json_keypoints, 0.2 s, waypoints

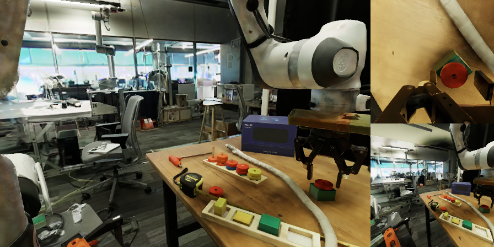R 602 -173 46, 0 -1 -100, -6 100 -1, 50. Camera 64 -303 290, 63 75 -21, 76 -65 -3
{"arm": {"points": [602.7, -172.4, 165.8, 604.6, -208.2, 46.0, 600.0, -137.9, 45.6]}}

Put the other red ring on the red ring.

{"arm": {"points": [601.8, -170.8, 164.7, 603.8, -208.1, 44.8, 599.0, -134.3, 44.6]}}
